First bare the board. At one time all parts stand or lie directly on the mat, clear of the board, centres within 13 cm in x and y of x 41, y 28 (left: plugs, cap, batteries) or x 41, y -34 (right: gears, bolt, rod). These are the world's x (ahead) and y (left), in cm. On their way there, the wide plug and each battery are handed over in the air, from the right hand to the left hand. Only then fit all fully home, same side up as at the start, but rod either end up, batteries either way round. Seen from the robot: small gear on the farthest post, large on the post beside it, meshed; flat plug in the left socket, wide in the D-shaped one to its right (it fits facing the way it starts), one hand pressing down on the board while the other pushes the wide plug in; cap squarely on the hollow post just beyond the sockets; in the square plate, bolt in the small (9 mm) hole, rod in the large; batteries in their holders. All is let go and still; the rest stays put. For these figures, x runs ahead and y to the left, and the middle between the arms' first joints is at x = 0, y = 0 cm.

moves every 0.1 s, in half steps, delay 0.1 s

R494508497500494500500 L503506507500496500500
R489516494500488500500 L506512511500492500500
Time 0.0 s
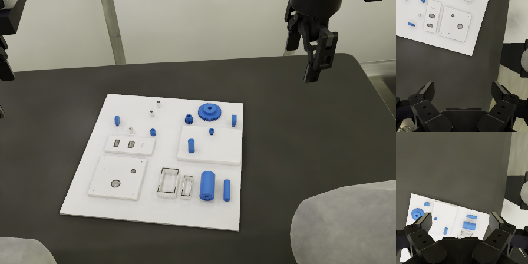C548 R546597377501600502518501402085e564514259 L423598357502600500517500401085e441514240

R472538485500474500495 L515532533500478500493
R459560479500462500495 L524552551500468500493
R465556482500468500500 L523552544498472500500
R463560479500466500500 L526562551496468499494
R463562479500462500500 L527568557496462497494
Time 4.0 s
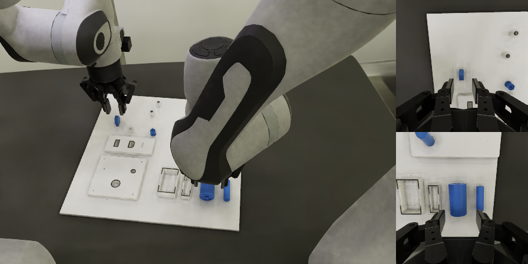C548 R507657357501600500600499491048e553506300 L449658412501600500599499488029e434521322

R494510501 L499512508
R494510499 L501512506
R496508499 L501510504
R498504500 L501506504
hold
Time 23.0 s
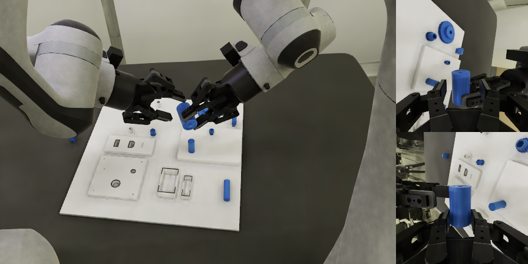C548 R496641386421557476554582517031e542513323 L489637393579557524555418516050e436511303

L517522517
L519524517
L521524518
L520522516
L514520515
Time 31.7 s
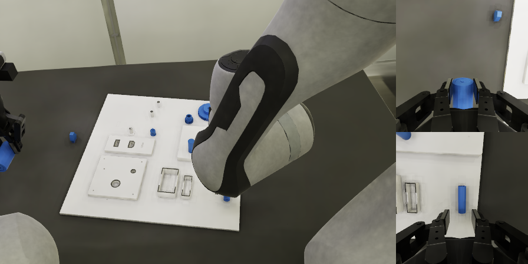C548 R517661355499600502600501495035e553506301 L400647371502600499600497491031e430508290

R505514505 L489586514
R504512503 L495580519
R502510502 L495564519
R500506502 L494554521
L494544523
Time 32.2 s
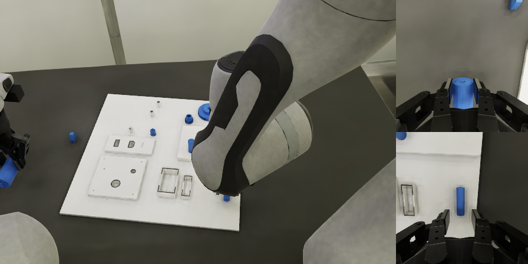C548 R517662356500600501600500494035e552507303 L398659369500600498600500490031e425511299

L494540525
L496536526
L496532526
L498528526
L497526528
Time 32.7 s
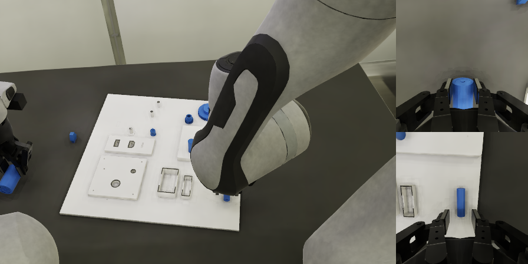C548 R517663356500600500600500494035e551507304 L398664369500600498600500491031e422512303

L497524528
L497524528
L497524528
L498524526
L498522526
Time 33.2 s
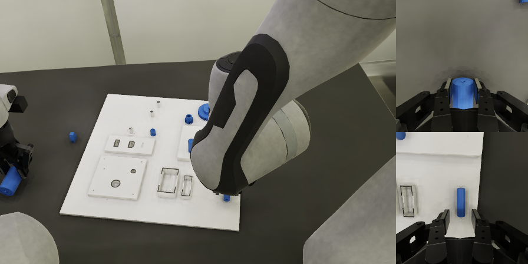C548 R517663356500600500600500494035e551507304 L398666369500600498600500491031e421513305

L498520526
L497516528
L497514528
R503500496 L497514528
R503500496 L500514526
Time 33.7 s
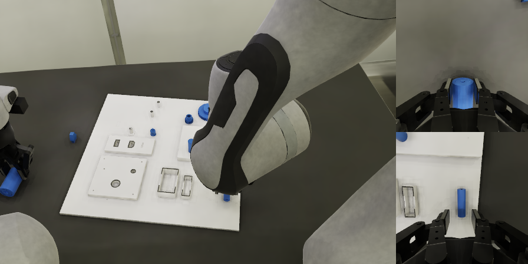C548 R517663356500600501600500494035e551507304 L398667369500600498600500490031e421514306

R503502494 L500514522
R503500496 L500512514
L499508508
L500506502
L500506498
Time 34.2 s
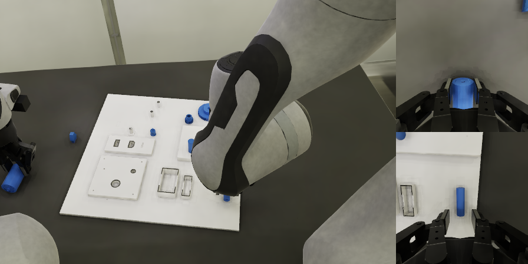C548 R517663356500600500600500494035e552507303 L398668373499600500599501490031e420515308

L502506498
L502506498
R500512500 L502502498
R500522500 L500498498
R500532500 L502498498500500498514
R500540502 L502498498500500498513
R500536502 L502498498500500498513
R499528504 L500496498500500498506
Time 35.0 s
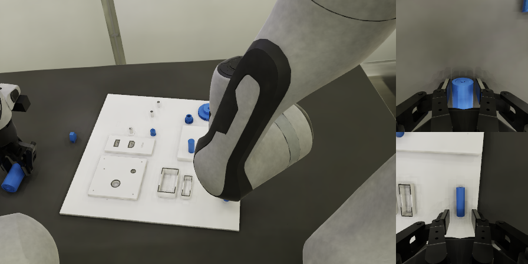C548 R517665355500600501600500495035e551507305 L398668373500600500599500490041e420515308

R499520506 L500482498
R497514508 L500470498
R496512510 L501458496
R496512510 L503452494
R496510510 L504448490
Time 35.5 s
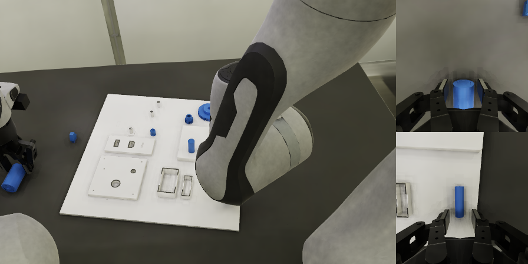C548 R518666355500600501600500495035e549508308 L397667374500600501600501490044e420515308

R497510508 L504450487
R497506504 L505454485
L505458483
L505460481
L505462481
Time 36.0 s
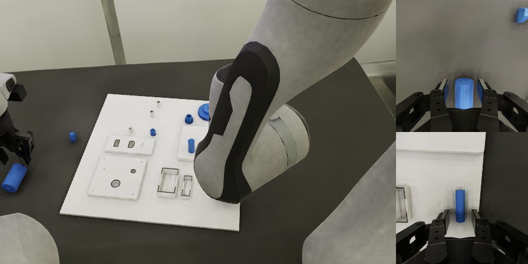C548 R517668356500600500600500494035e547509311 L397662375499600502600501491044e422513304

L506466479
L506472479
L508478479
L508482479
L508482479
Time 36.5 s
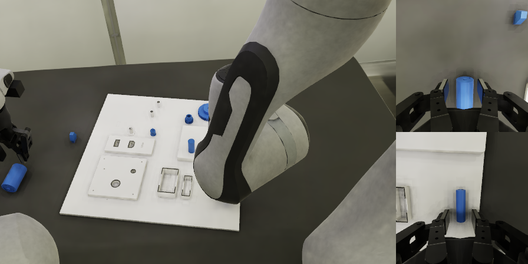C548 R517668356500600500600500494035e547509311 L397659375499600501600501491044e423512302

L505484481
L503486484
L502492490
L503496496
hold
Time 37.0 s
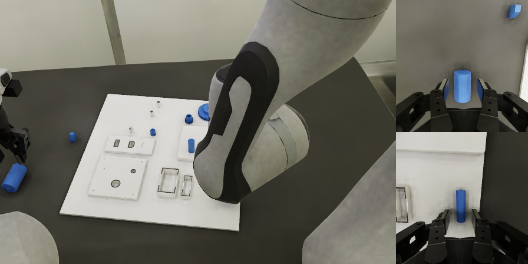C548 R517668356500600500600500494035e547509311 L397657372500600500599500490044e425510299

L502504502
R503500496 L499504504
R503500496 L499504504
L499504504
L499504504
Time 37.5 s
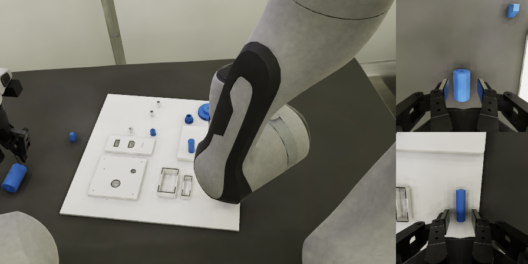C548 R517668356500600501600500494035e548509311 L398657372500600500599500489044e425510298

L499504504
L499504504
L499504504
L499504504
L499504504
L499504504
L497502506
L497500506
L497500504
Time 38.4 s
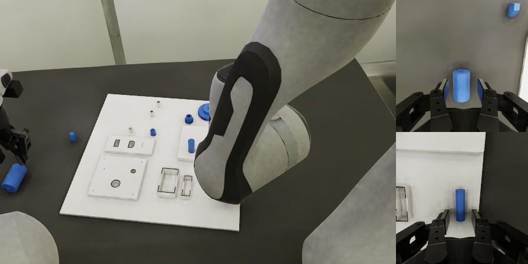C548 R517668356500600501600500494035e548508310 L398657372501600500599499489044e425510299

hold
hold
hold
R500500500498500500466 L508496501500498498500
R500500500498500500466 L518494503501498494500
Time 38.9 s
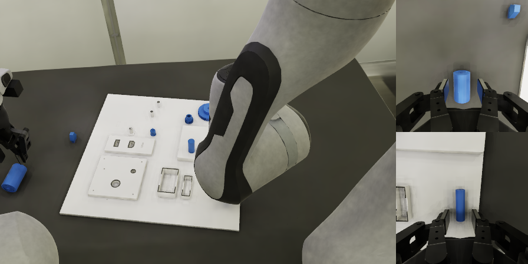C548 R517668356500600501600500494033e548508310 L398657372501600500599499490044e425511299

R500500500498500500469 L545484510500494486500
R500500502500500500479 L571472514502494476500
R500500502500498500487 L569472512501496480500
R500500502500498500487 L575462511502496478500
R500500502500498500487 L580456509502494474500
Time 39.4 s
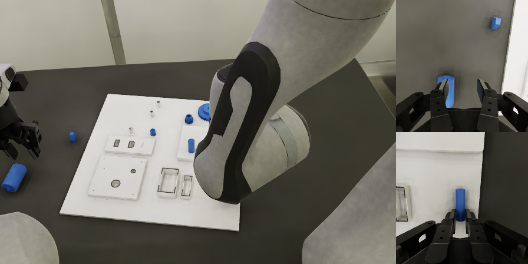C548 R517668355500600500600500494014e548508310 L406656375511599502599489496044e426510299

L589452511503492470500
L566460505502496478500
R500488502 L570460506502496478500
R500474502 L576458507502494474500
R500462502 L588454509505494470500
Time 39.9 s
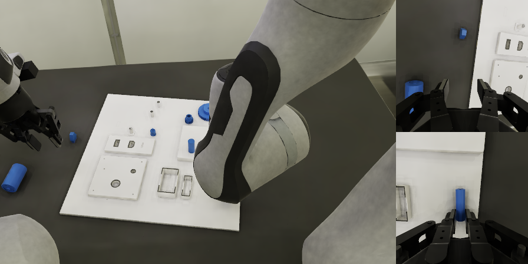C548 R517667356500600500600500495014e548508309 L420651378527596504596473502044e430509296

R498466500 L568462506504496478500
R496450499 L570460506504496478500
R496436497 L576458507504494474500
R497420495501500504490 L586454509505492470500
R495434495 L566462503504496478500
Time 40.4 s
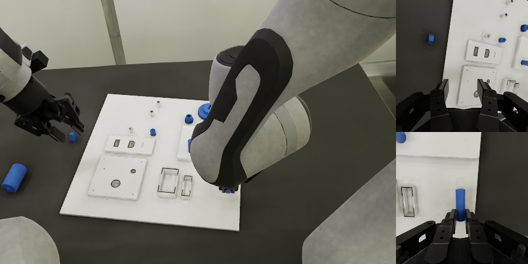C548 R518660357501600499600499494014e554507301 L434645381543590508590457507044e432509294

R489436504502496513490 L568462504504496478495
R486442510499494520490 L574460505504494474495
R483442515498492526490 L586456509505492470500
R486458510497494520490 L566464503504496478500
R481470517498492522490 L568464504504496478500
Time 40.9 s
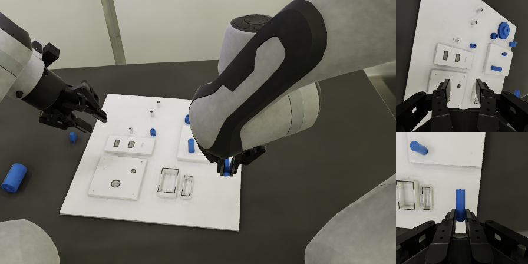C548 R516648359492600499600508497014e563506289 L447640384557581513581442512039e434508293

R476482520498490526490 L574460507504494474500
R471488526495490532490 L586456509505492470500
R478494523496492524490 L564464503506496479500
R479498529496492524490 L568468504506496479500
R477502530496492524490 L574466507506494477500
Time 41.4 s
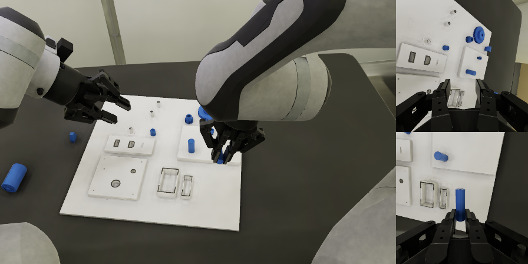C548 R512644363475597497597525502014e569507289 L461635387568571518569430515039e435508293

R474504536495490528490 L588464509505492472500
R483508530497492518490 L566474503503496480500
R481510537497490520490 L568492506503498484500
R479510541496488526490 L572506508504498487500
R479510541494490525490 L569514510504500489500
